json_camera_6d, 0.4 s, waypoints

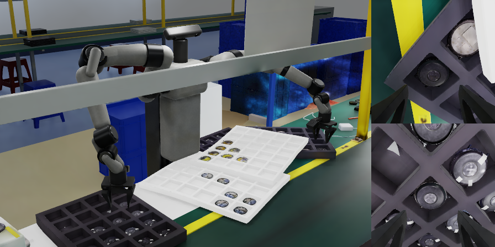R -222 273 1430, 0 93 36, 100 2 -3, 57. L 635 73 1985, -2 94 34, -63 -27 72, 57. Base. Camera 833, 0 -94 -34
{"right": {"position": [-0.222, 0.273, 1.430], "rotation": [0.038, -0.357, 0.933, 0.999, 0.018, -0.034], "gripper": 0.057}, "left": {"position": [0.635, 0.073, 1.985], "rotation": [-0.773, 0.203, -0.601, -0.634, -0.269, 0.725], "gripper": 0.057}, "base": [0.000, 0.000, 0.000]}

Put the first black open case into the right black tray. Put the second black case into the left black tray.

{"right": {"position": [-0.221, 0.237, 1.457], "rotation": [0.045, -0.354, 0.934, 0.999, 0.022, -0.040], "gripper": 0.057}, "left": {"position": [0.599, 0.047, 1.979], "rotation": [-0.773, 0.210, -0.598, -0.634, -0.267, 0.726], "gripper": 0.056}, "base": [-0.001, 0.000, 0.000]}
